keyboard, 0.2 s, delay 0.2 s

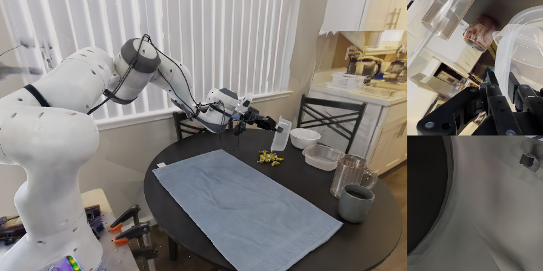R 333 379 930, 89 41 -18, -6 51 86, 17. Camera 582, 0 40 92, 100 -1 0

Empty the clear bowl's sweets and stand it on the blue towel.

> a39 f15 s13 i4 j11 x16
